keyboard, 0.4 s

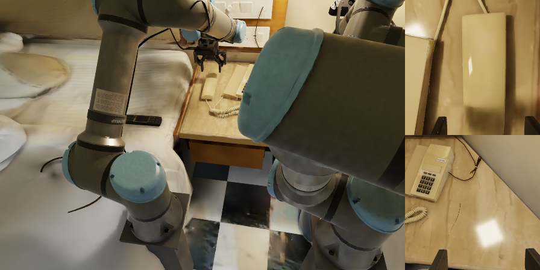R 325 519 724, -4 87 50, 99 9 -9, 76. L -21 765 1075, 0 100 0, -98 0 20, 76. Camera 1023, -6 74 67, 100 8 0

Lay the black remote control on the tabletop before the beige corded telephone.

L> a58 r15 s30 q15
